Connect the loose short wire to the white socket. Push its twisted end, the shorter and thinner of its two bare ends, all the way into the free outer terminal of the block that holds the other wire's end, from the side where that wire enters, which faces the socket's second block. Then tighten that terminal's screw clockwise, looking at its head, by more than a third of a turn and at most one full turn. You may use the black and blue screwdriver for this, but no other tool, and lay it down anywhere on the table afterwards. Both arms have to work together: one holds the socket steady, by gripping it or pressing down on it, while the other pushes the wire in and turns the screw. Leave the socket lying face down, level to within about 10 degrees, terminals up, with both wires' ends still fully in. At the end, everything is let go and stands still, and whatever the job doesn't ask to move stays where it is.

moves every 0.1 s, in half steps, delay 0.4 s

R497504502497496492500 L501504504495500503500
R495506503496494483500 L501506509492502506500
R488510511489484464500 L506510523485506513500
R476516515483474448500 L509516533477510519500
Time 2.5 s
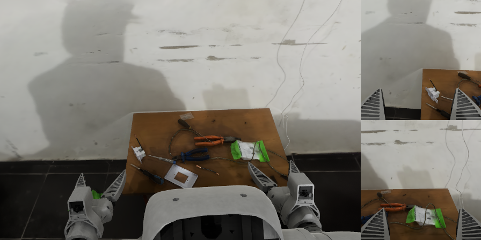C548 R566675360495536593600502504119e555627198 L435675353494534594600498507119e445625190

R469516522480462441500 L516516550470520524500
R464516526479454439500 L517514562467530526500
R460514531481444442495 L514514568474542529490e333618717
R473500524493464466495 L504500554483532522490e370562659
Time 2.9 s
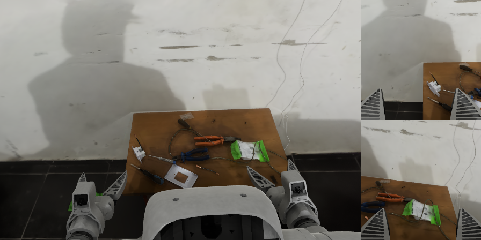C548 R564679361496545589597479515119e566633203 L436679356494546589600507503119e437634199

R496488518502488486500 L492484533496512512495e439518576
R498496504 L500492510
hold
hold
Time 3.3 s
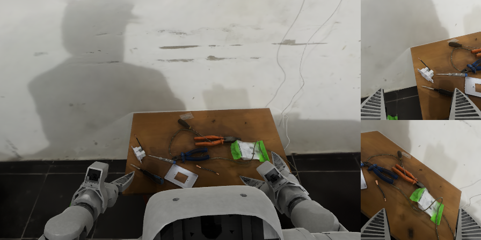C548 R559683365489559580574452546114e591647219 L439684365504560580596520480108e420654221

hold
hold
R497502502497494492492 L501504504500502503495
R493506505496488483492 L503508510499504506495
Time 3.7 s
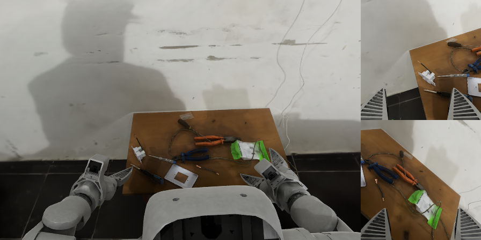C548 R558683365488559580574451546114e597649224 L439683366504560580596520479108e414655228

R481510511496468466488 L509514526501510512491
R474516516494454453493 L511520539503514518494
R475520523495440445489 L513522560499518526492
R473518527498430445493 L517524572495520531495
R462526519502424452488e563410541 L508520577494522529492
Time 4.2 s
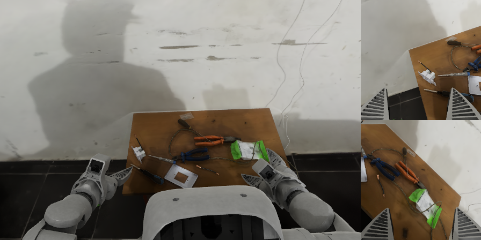C548 R556684366487562577563445555102e606646234 L440685368505561579594524476101e410654233

R472532498497452472493e523454501 L498504548486508522494
R489532481494484492500 L492492523489496513500e406386633
R484518502500466483500 L493498532476498522500e420368702
R469524512508436470492 L492504550460502533494e421274779
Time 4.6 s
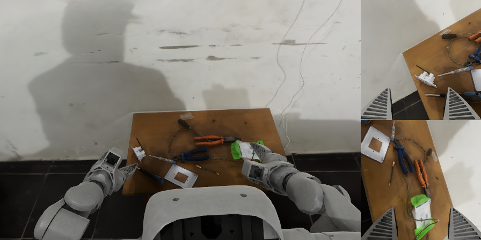C548 R551686372477568569506430571085e625635253 L445692381507564577584538461089e397650251

R464536508512420465492 L483504569445506544494e448194841
R464542501513420466488 L432496588435500556492e503138873
R466536507517420466493 L374498602423492567495e558144861
R465532513522422465489e511476578 L326500611414488579492e614142843
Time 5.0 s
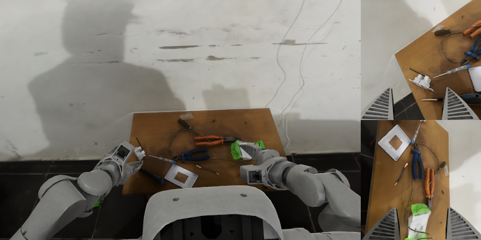C548 R547688375470569565480428567080e628629256 L455696383511569572580536453085e389641270

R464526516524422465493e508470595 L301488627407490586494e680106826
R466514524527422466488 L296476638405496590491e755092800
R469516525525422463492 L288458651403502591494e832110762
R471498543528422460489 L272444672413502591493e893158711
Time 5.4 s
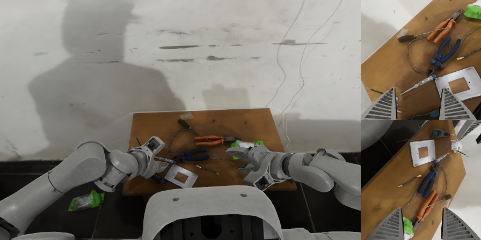C548 R540696376454572552434433534064e631622266 L475704386519581555569529433074e391626303

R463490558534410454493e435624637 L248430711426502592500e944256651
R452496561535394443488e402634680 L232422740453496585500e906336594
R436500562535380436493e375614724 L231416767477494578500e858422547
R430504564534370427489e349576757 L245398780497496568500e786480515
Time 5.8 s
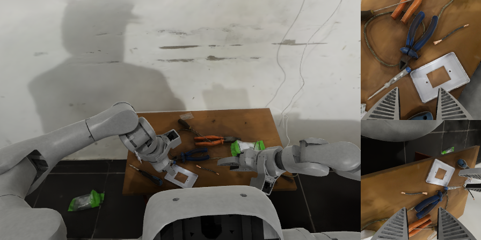C548 R535703376448576539416446495049e630623281 L485721380515598516554505416064e410606332

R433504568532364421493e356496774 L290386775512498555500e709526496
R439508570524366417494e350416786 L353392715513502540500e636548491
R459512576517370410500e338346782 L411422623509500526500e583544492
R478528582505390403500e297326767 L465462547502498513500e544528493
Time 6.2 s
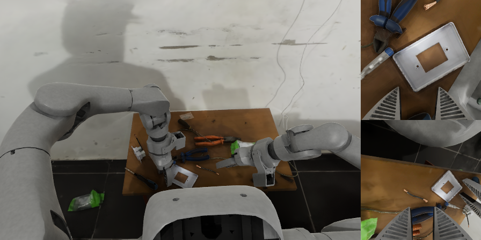C548 R531707379451583527417465456034e622634297 L470729384495599489552493415062e442587346

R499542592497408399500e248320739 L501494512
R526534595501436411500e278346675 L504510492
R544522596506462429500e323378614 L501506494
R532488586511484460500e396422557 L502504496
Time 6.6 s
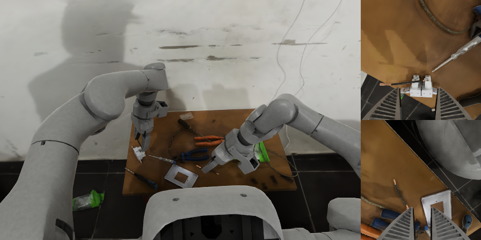C548 R514717379466594503450484415028e598630330 L451714412478597496552508415062e461589346

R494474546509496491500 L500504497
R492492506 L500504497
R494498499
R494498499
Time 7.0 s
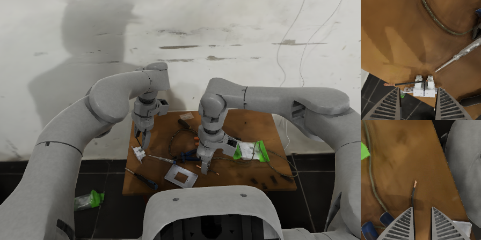C548 R519723390500600499466500406028e578617348 L451715412478597495552508415062e462591346

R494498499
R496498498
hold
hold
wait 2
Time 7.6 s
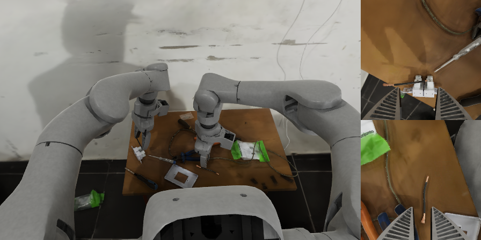C548 R518722391500600500467500406028e575614349 L452715411478597495552508415062e462591346

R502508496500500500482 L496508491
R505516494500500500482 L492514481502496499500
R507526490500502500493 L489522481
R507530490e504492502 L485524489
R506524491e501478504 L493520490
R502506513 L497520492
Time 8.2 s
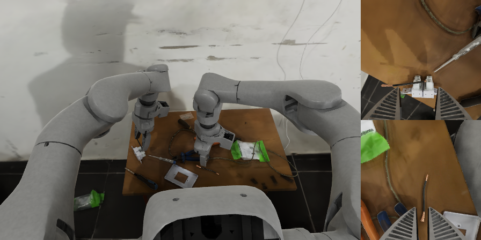C548 R518723390500600500467500406008e575614349 L452718409478597496552508415062e461590346

R498504511 L498520497e509514499
R504510502 L499520498
R506512501e495478506 L504512502
R504512499e493474507 L502512499
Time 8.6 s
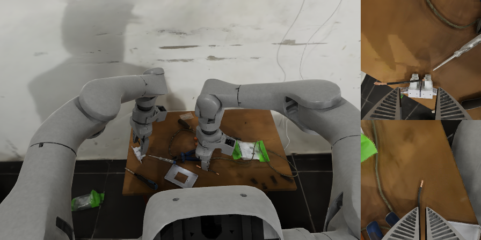C548 R519727389499600500466500406009e576613349 L449721408478597496553508416062e458591347

R497498517 L502512499
R500502510 L500514500
R504508502 L500514500
R506508501e493484505 L502510499
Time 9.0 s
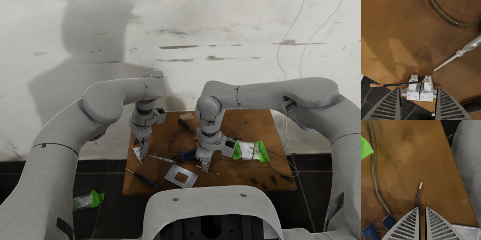C548 R519729388500600499466499406009e575612350 L448724408478597496553508416062e458593346

R506508501e493484505 L502504499
R498498511
R502500506
R504502502
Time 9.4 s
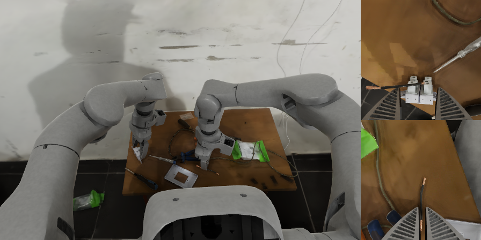C548 R519730387500600499466499406009e575609350 L448726408478597495554508416062e459594346

R504502502
hold
hold
hold
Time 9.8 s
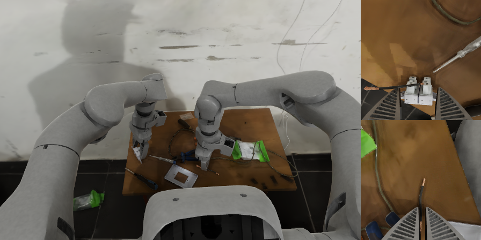C548 R519729389500600500466500406009e574608351 L448726408478597495553508416062e459594346

R501504502 L498500501500500500460
R501508502 L500500503500500500460
R501510502 L500500500500500500460
R500512497 L502500499500500500460
R498510494e490492503 L502500499500500500460
R498510494e491488504
R497502500500498500490
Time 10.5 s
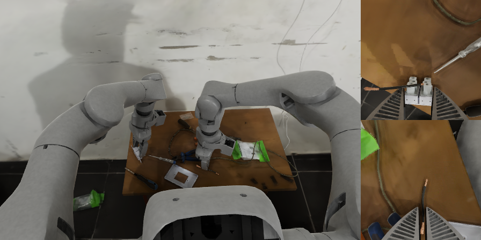C548 R519730390500600501466501406009e574608351 L448726408478597496553508416047e459595346

R496502498500498500490
R497502495
R497502495
R498502494
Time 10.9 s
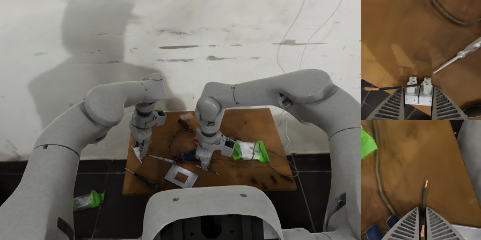C548 R520731390500600501466501406003e574607351 L448727408478598496553508416047e459595346

R498502494
R497502495
R497502495
R498502494
R498502494
R497502495
R497502495
R498502494
R498502494
R497502495
R497502495
R498502494
R498502494
R497488495 L501488502
R497474495 L503474500
R494442509 L518456504508502484490
R490414520500502500497 L529446509517504468490
R479404539502510503497 L519450513528504450490
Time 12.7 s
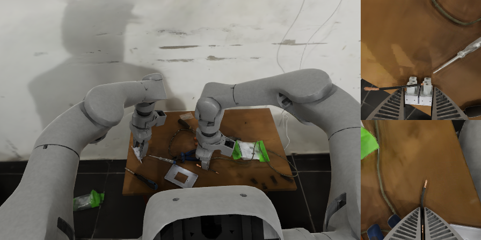C548 R519731389500600501466500406003e573605351 L448726408478597496553508416047e455592346

R470408548505518507497e482444506 L525464514535506436490
R464418560505530511497e483456504 L529474509538504429490
R459424576510536515497 L533476511539504428490
R452436578510542517497 L533482508538504429490
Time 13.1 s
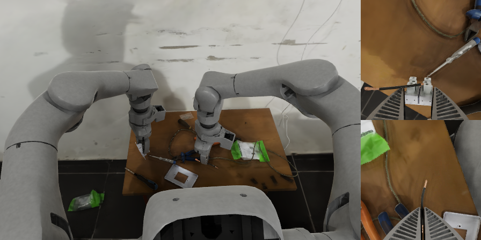C548 R517717393499600501464500407003e573599352 L455718409497600506552507415047e434583343

R456446576507546520497 L533492498536506430490
R455460574503548522497 L535498497536506430490e448616444
R447470570502548523497e481510501 L535502497532506438490e486632473
R466486542502528513497e486502500 L517518483520504459490
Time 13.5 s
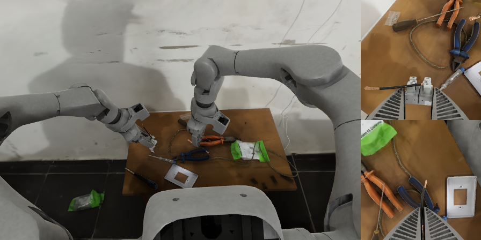C548 R507702406489599507442499418003e570594353 L463711413546583532550505414047e400586328

R465488544502528513497 L527526476516504464490
R447484557499540523497 L551498493523506457490
R431494559500540524497 L553502489514506471490
R426508548500532520497 L546512482501504492490
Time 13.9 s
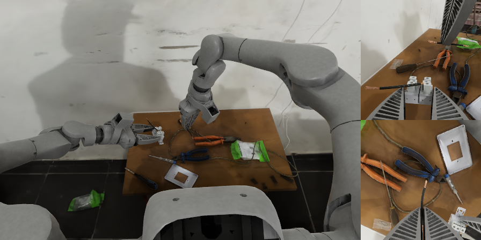C548 R499696418478597513422491439003e567595353 L469708415574550545549505413047e393605320

R439514521498518511497 L525498494
R456518500498506504497 L511500495
R475512493 L501504494
R487506495 L501504494
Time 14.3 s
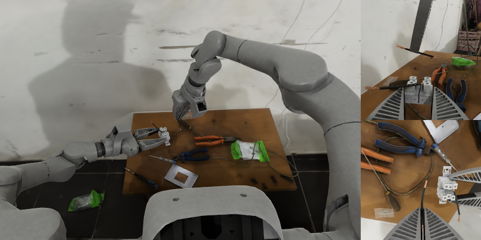C548 R487693429468592521411478461003e563599353 L477706415583530548549504413047e398619322

R493502497 L501504494
R494502495 L502504496
R495502493 L502504496
R495502493
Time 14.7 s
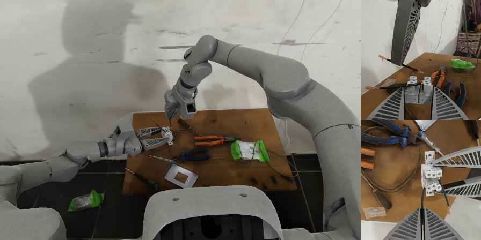C548 R482695430468592521410477463003e557603353 L478706416583529548549504413047e398619322

hold
hold
hold
hold
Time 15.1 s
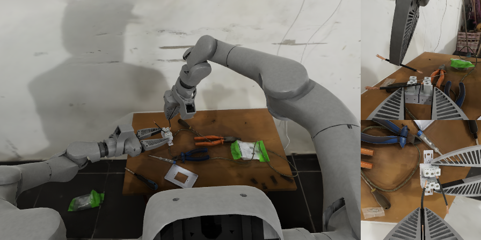C548 R481695430467592521410476463003e557603352 L478706415583530547548504413047e398619322

R500506500
R501510502498498501497
R498512501
R498514497
R499512496
R500510497
R502508496
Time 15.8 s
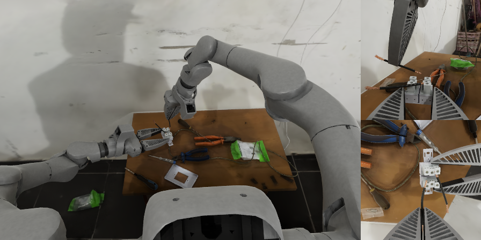C548 R481696430466592521411475463003e556604352 L479706415583530547548504412047e398619322

R501508494
R504506499
R504504502
R504502502
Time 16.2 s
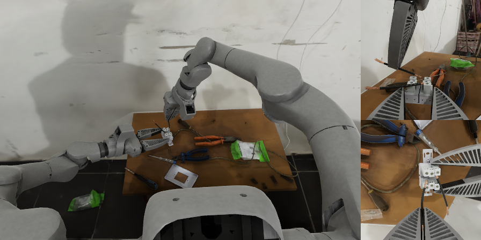C548 R480697429466592520411475463003e555605352 L479706415583530547548504412047e398619322

R502502503
R502502503
hold
hold
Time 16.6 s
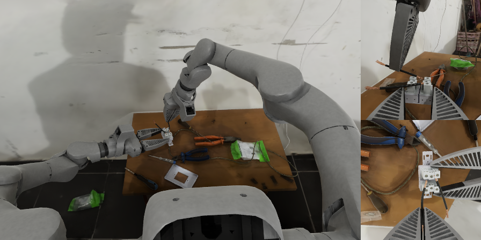C548 R480698429466592520411475462003e555605352 L479706415583530547548504412047e398619322

hold
R500502497
R501502494
R505502497
